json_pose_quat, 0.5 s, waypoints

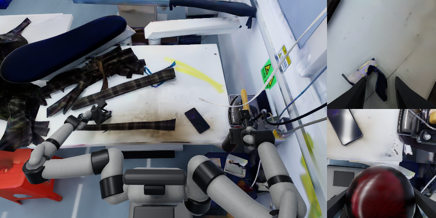R 247 -365 199, 43 4 -90, 9 -100 0, 68. L 444 316 16, 46 -54 -71, -77 -64 -1, 38. Camera -109 -29 1057, 49 1 -87, 1 -100 0
{"right": {"position": [0.247, -0.365, 0.199], "rotation": [0.011, -0.974, -0.044, -0.224], "gripper": 0.068}, "left": {"position": [0.444, 0.316, 0.016], "rotation": [0.158, 0.836, -0.393, 0.348], "gripper": 0.038}}

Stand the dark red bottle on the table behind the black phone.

{"right": {"position": [0.292, -0.305, 0.210], "rotation": [0.032, -0.962, -0.144, -0.229], "gripper": 0.028}, "left": {"position": [0.441, 0.321, 0.031], "rotation": [0.156, 0.836, -0.394, 0.347]}}
